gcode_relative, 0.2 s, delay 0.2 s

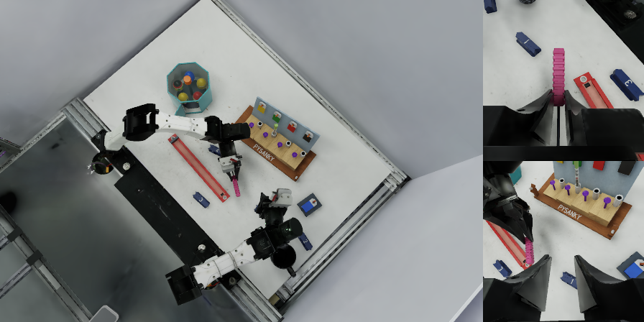R 298 -265 209, 62 67 -40, 67 -72 -18, 32. L 267 -122 92, -47 -80 -37, -86 51 -1, 17. Camera 116 -321 1487, 15 16 -98, 72 -70 0

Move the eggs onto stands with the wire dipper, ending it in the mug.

T1 G91 G1 X-16.7 Y19.6 Z-7.1 A1.5 B-2.5 C4.4 S38.1
T2 G91 G1 X-5.4 Y20.3 Z13.5 A-2.1 B1.2 C2.6 S0.0
